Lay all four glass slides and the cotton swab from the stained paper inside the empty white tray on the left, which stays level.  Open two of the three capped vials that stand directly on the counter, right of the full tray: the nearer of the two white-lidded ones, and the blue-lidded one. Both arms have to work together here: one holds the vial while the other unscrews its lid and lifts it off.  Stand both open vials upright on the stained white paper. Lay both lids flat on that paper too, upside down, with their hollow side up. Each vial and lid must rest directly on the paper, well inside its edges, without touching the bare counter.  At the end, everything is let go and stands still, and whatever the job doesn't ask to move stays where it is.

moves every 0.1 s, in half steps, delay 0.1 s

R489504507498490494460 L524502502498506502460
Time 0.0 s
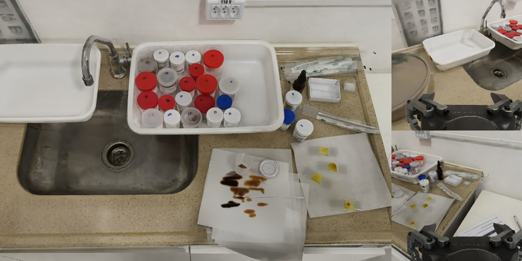C564 R643664295460558571587500550103e621638171 L356664295536559572588503453103e380636169

R477508514497482490460 L548506504498514504460
R470512518495476488460e527452518 L564506505496518506460e493464493
R473514516495476486460e527444516 L564508505496518506460e491454493
R473514516495476484468 L568510505495520508460
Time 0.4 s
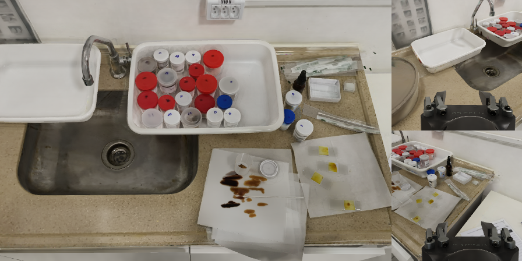C564 R639665298455562564579495561056e625633174 L364664295541561567584504446057e380633168

R469512518495474484481 L574510506495522508466
R473510516497478488494 L560506505496518506481
R470512518497478488500e522456528 L562506505496518506492e490464505
R469516516495474486500e524448532 L568508505496518506500e487460507
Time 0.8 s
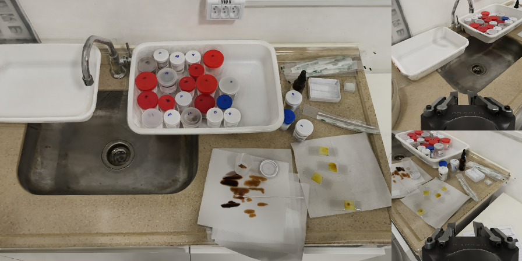C564 R633667301452569555568489573031e629627180 L377666296546565560576506435018e378629169

R471510516495478488500 L560508503496516506500
R473510514495478488500 L560506503496518506500
R471514516495474484500 L566506505496520506500
R472510518497476488500 L560506505496518504500
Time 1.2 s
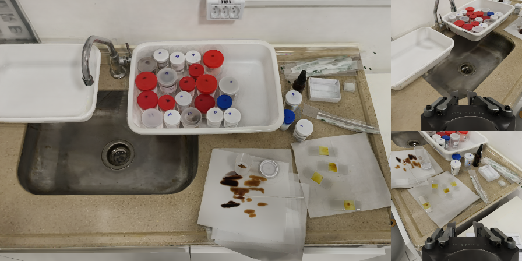C564 R628670304451575545554485583031e633620186 L389667297551568552567507426017e376624171

R471508516497476488500e515468537 L558508503496516506500e487472517
R470512518495474484500e517466541 L568510503495518508500e482468523
R473512516497478488500 L562506503498518506500
R471512516497478488500 L560506503496518504500
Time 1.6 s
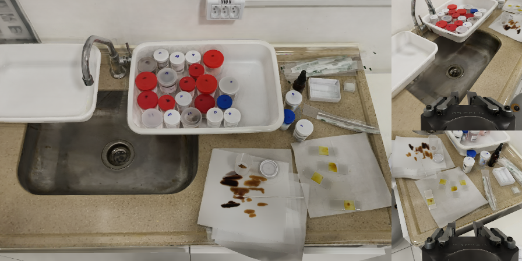C564 R622672308452581534537483591031e637615195 L402668298554572544558507419017e373620176

R471514516495474484500 L566508505496518506500
R469508518497478488500 L560506505498518506500
R471508516497478488500 L558506503498518506500
R471512516495474486500 L564508505496518506500e478478544
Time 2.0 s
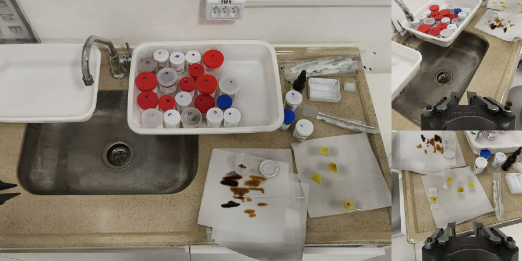C564 R617674311455586525521483596031e639613203 L413669299556575536547507412017e369618182

R470508518497476488500 L560506503496516506500e483478541
R473510516497478488500 L558508501496516506500
R470512518497474486500 L566506505496520506500
R469508518497476488500 L560506503496518504500
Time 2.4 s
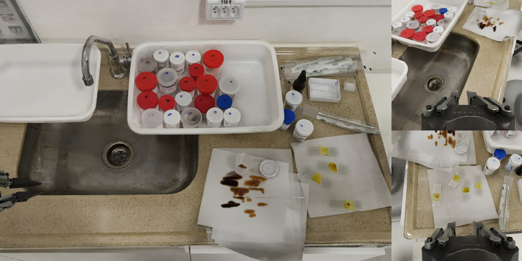C564 R611676314460590516503484599031e640612212 L425671300557578527536506407017e366615191

R473510516497478488500 L556506502498516506500
R470512518495474484500 L564508503496518506500
R471510516497478488500 L560506503498518506500
R471510516497478488500 L556506504498516506500
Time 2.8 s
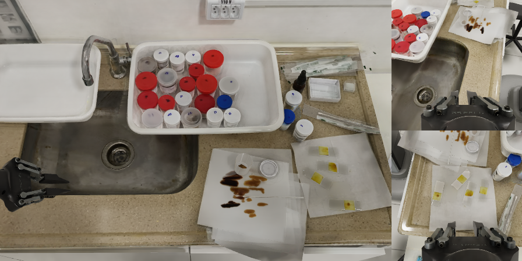C564 R604678318468595507483487598031e640610225 L439672301557581517523504403017e362614205

R473512516495474486500 L564506505496518506500
R471510516497476488500 L558506503496518504500
R475512514497482488500 L556508504498514506500
R473516516495482486500 L562510505498514506500
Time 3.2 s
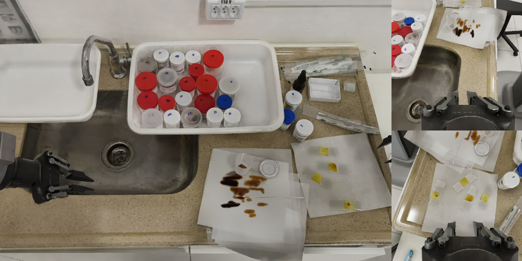C564 R600680321477597500468492594031e639608235 L450673302555583509512502401017e361613219

R462514521495478486500 L574508502498518506500
R479508514497486490500 L548506502498512504500
R483510513499496490500 L550508500498508504500
R479514516499504488500 L560512503498506504500
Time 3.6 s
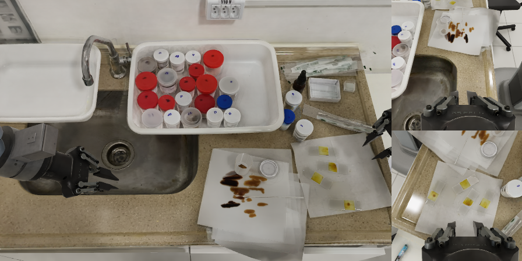C564 R595682324484599496459497591031e637606243 L461674303553585503504502400017e362612232

R471516516499504490500 L568512499498510504500
R473518514499512492500e487474531 L566514499498508504500
R475522514499522492500e488470527 L570514500498504504500
R477518514501522492500 L566514499498504504500
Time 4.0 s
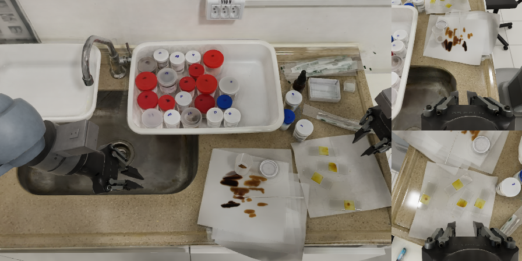C564 R590686328491600496466501594031e635603249 L475677303551586500499500400017e366610246

R475518514503524492500 L560512503502502506500
R475520512503530492500 L564516501
R479518508500522494500 L548512500
R479518508500522494500e484476527 L550512498500502504500e542456554
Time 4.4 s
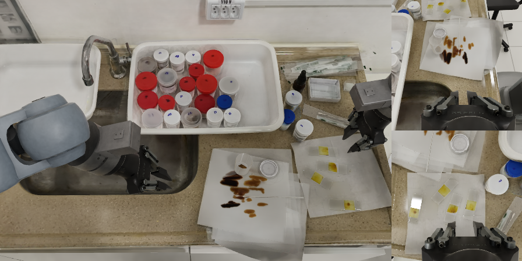C564 R586689331496600499485500599031e633601254 L488679304549587499498500400017e373598260

R477522512500528494500e482470531 L562514501e555448563
R483514511500520494500 L552512502
R489510507500514496500 L542512501500498504500
R490508505500512496500 L550512502e550470546
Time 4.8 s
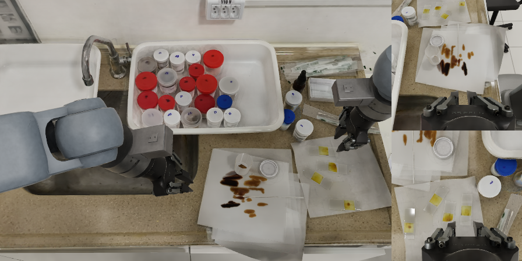C564 R582692333500600500501500600031e630597259 L499682303548588499498500400017e382590271

R492506501500506498500 L562514499502500504500e566464555
R496502500e492478505 L564516505
Re492474503 L564516503
L558516503500500502500e571472544
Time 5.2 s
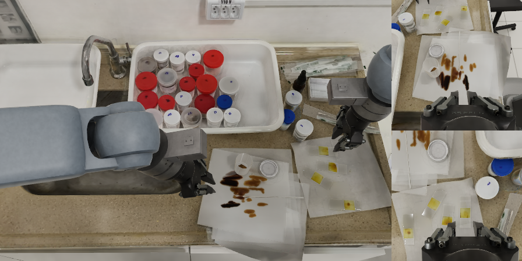C564 R581693333501600500506500600031e629595260 L513685303546589500499500400017e396585282

L554516502e577460538
L550518508502500504500
Re492480503 L548524506
Re492476505 L532516503e555474518
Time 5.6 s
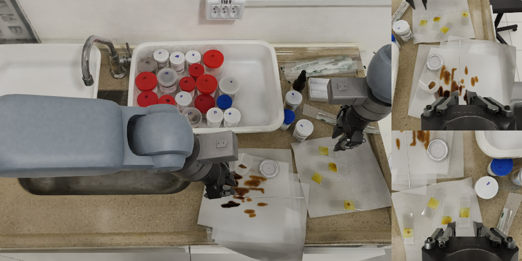C564 R581694333500600500506500600031e628593260 L524688304544590499499500400017e409580289

L524514502500500502500e555462510
L521514508
L524518504
L520516502500498502500e550472506
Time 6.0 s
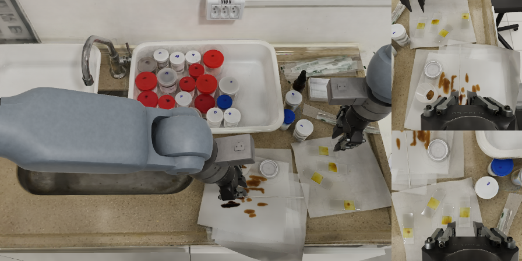C564 R581693334501600500505500600031e627591261 L528691304544590499499500400017e418577292

Re490476505 L518512501e554460500
Re490474505 L511506507
L507506507
L510508503
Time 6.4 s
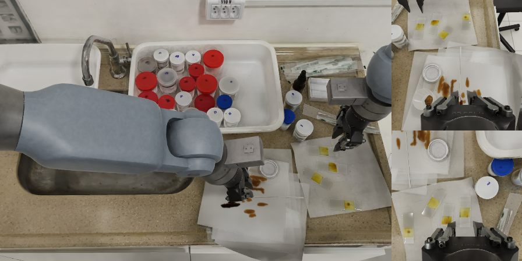C564 R581693334501600500505500600031e626589261 L532693304543590500500500400017e425573293

L512508501e532484501
L512508501e534480499
Re490478505 L506506504
Re490480505 L502504504
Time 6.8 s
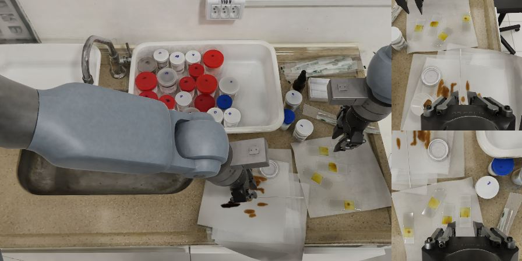C564 R581693333501600500506500600031e626588261 L534694304543590500499500400017e430571293

hold
hold
hold
hold
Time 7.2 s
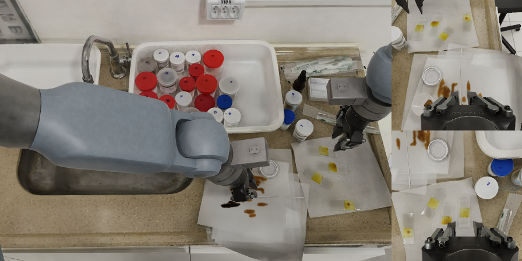C564 R581693334501600500505500600031e625586261 L534695304543590500500500400017e430571293

hold
hold
hold
hold
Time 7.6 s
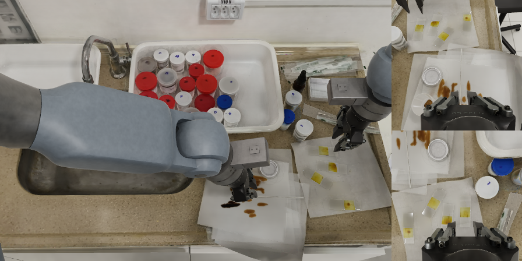C564 R581693333501600500505500600031e625586262 L534695304543590500500500400017e431571294

hold
R498522502 L522508500
R498542504 L544516500500502502500
R500554502 L556518500
R500552504 L554516506
R500532502 L534510505
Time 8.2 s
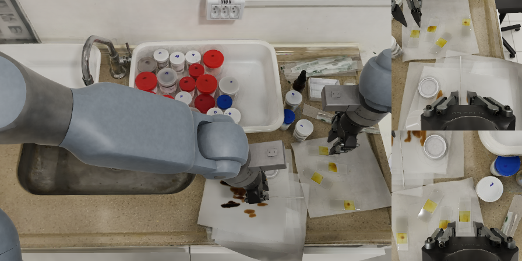C564 R581701334501600500505500600031e624588264 L542698304542591499499500400017e438574296

R500516500e491492511 L528510502
R502510502e489486509 L528512504500502500500e515526513
R504508500 L528514500e513530513
R504506500 L514514501
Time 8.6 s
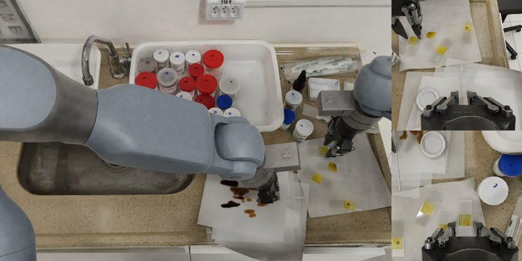C564 R580705334501600500505500600031e623588266 L548701304542591499498500400017e443578299

R502506502 L504516500
R502506500 L500514502
R502506500e491488507 L500512502
R502504500e489484507 L502510502
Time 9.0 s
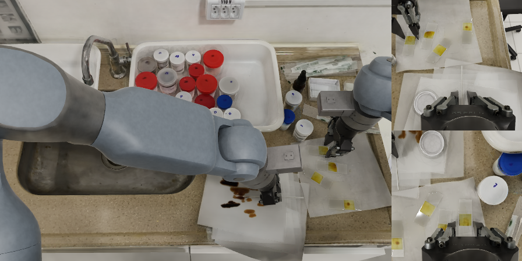C564 R580706334501600500505500600031e623588267 L549703304542591498498499400017e444581300

R504504498 L500512502e493520507
R504504496 L500510500e491518507
R504504496 L500506500
R504504498 L500504502
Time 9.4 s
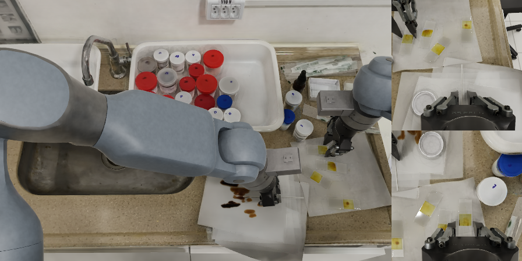C564 R580706335500600501505499600031e621586267 L550706304542591498498499400017e444584301

R504504498e492488505 L498504502
R504504498e492488505
R504504498
R504504496
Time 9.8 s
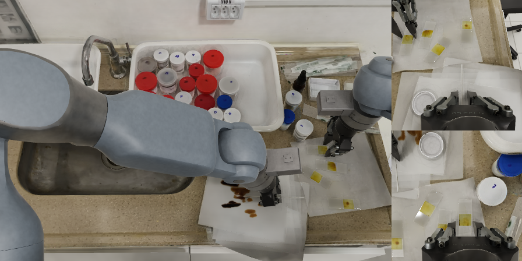C564 R580706335500600501505499600031e621584268 L550706304542591498498499400017e444584301

R504504496
R504504498
R504504498
R504504496
R504504496
R504504498
R504504498
R504504496
R504504496
R504504498 L500504500
R504504498 L500506500
R504504496 L500506500
R504504496 L500506500
R504504496 L498506500
R504504498 L498504500
R504504498 L498504500
R504504498 L498506500
R504504496 L498506500
R504504496 L498504500
R504504496 L498504500
R504504498 L498506500
R504504498 L498506500
R504504496 L498504500
R504504496 L498504500
R504504498498500500484 L498504500500500500484
R504502498498500500484 L498502500500500500484
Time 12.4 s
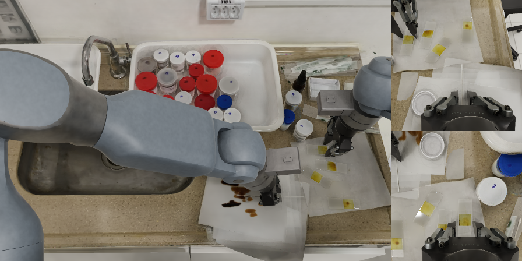C564 R580706335500600501505499600029e621584268 L550706304543590499498500400014e444584301

R504504496498502500489 L498504498500500500491
R502504496500502500492 L498502498
R502502496500500500492
R502502496500500500492e496492502
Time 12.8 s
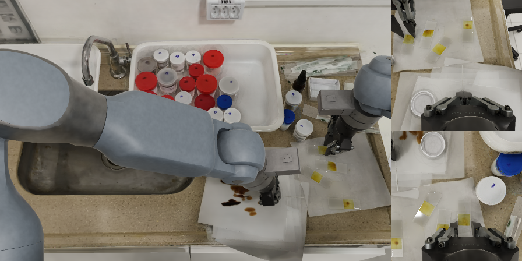C564 R580706335500600501505499600024e620584268 L550706304543590499498500400001e444584301

R502468496 L496466498500494502500
R502432496 L494432498500490502500
R498400506 L494398496502480498500
R499392508 L492386495502470496500
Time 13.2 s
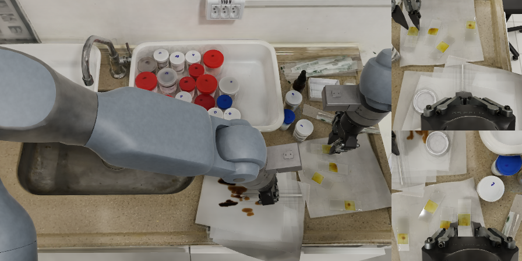C564 R581695334500600499505501600024e620579265 L547697305541591503508500400001e441579299

R500432506 L497426490500484496500
R500474506e488476497 L507468493e506460480
Re490484503 L506492494e515472487
R498496504 L506490498
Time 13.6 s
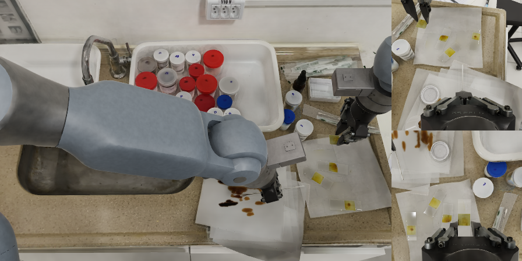C564 R581687334500600500506500600024e620575262 L546688304541591506515499401001e437572295

R496496504 L508492497
R496496502 L508492497
R498496502 L506494498
L504496498
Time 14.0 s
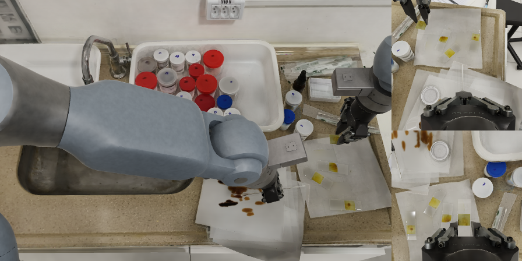C564 R581687334500600500506500600024e620574262 L546688304541591506515500401001e438570294

hold
hold
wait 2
L471494506502494500500
L443490511502490498500
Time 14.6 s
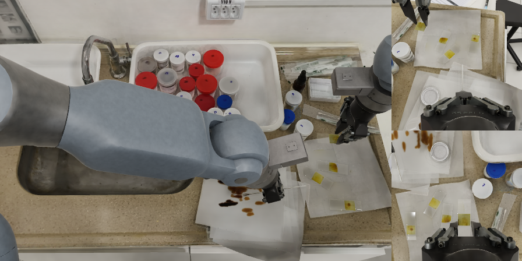C564 R581687334500600500505500600024e619574262 L546687304542591506516500401001e437569294

L424488516502488498500
Re488486505 L447494508500492500500e466470473
Re486482505 L449492506500494500500e472464470
L437488513502492498500
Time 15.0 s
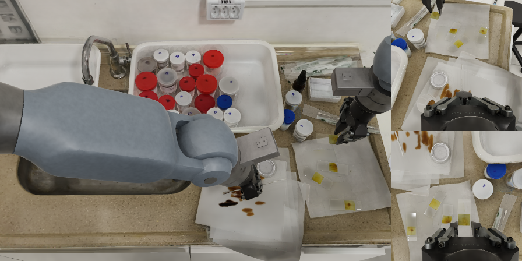C564 R581687334500600500505500600024e619572262 L535685306543590510522500402001e427566289

L424486516502488498500
L449492508502492500500e468474467
R484502495498498502490 L451492508502492500500e477468464
R471500490498496504490e483482507 L437490511502490498500
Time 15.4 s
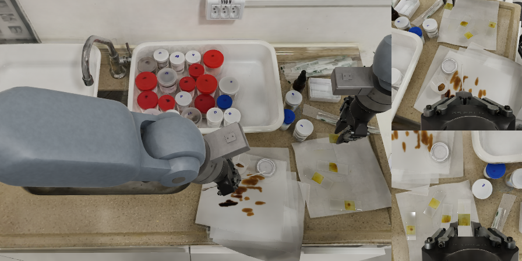C564 R580686334500600500505500600024e618571262 L523682308543589514528501404001e418561282

R461498489500494504490e483482507 L425488514500488498500
R475498492 L449492506500492498500e471480464
R473500490500496504490 L449492508502492498500e477476462
R465498489500494506490 L435492511502488500500
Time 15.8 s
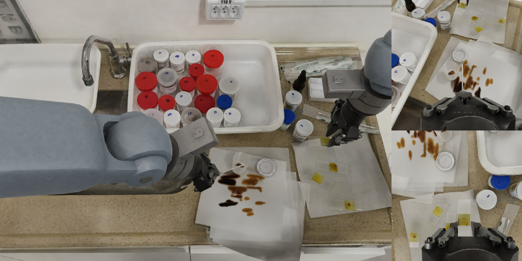C564 R574686332498600500502500600024e616569263 L510680311543588518535502406001e409558274

R459498487500494506490e485486507 L424492516500484498500
R473500492e483482507 L451494510500490498500
R475498492498496502490 L451496510502488498500
R469498489498494504490 L439494513502484498500e465492455
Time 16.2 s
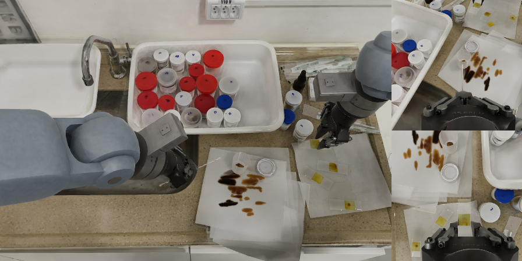C564 R568686331495600499499501600024e614568264 L500679313543588522542502409001e402557267

R461498487500492506490 L424496518502482496500e458494446
R471500490500496504490 L449496512502488498500
R471500490500496504490 L449498512502486498500
R465500489500496504490e483486509 L439494515502484496500
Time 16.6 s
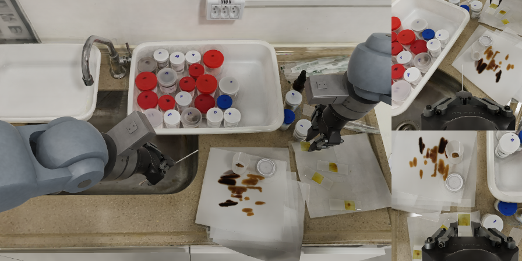C564 R563686329492600499496501600024e613567265 L488678316542587527551502414001e394556258

R459500487498494506490e481484511 L426496518502480496500
R475500490498494502490 L451498512502486498500e479502464
R477500492500496502490 L451498512502486498500e481500464
R465500489500496504490 L437496515502484498500
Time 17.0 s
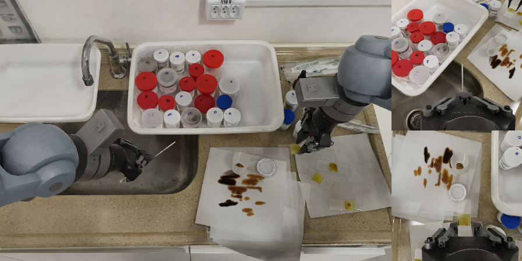C564 R556686327489599498492502600024e611566266 L476677319540585534561503421001e387559249

R459498487500494506490 L426496518502480496500
R473500490500496504490 L451496512502486496500
R473500490498496504490 L451496512502486496500
R465500487498494504490e481488511 L439496515502484498500e485504459
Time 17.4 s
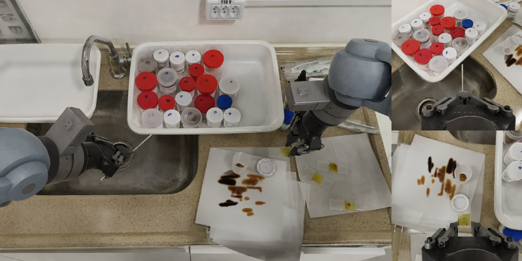C564 R550685326486599497490501599024e610566267 L465676322538584539569502428001e381561241

R459498487500494506490e481488511 L426496518502480496500e486502453
R475500490 L449496516502486498500
R475500490500496504490 L449496516502486498500
R465498489498494504490 L436494519502482496500
